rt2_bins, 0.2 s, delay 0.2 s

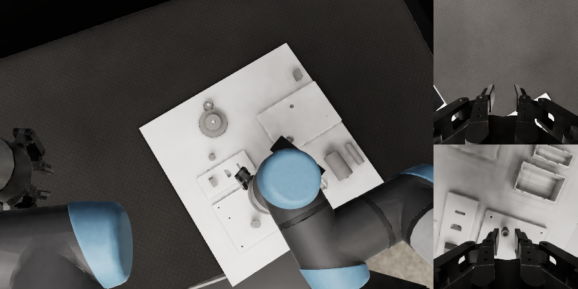R 340 -57 57, -2 2 -100, -85 -52 1, 23. L 469 280 224, 0 0 -100, 93 -37 0, 28. Camera 317 44 833, 19 -7 -98, -32 -95 0

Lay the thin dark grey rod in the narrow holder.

0 129 117 137 128 127 157 185 128 128 128 128 128 128 172
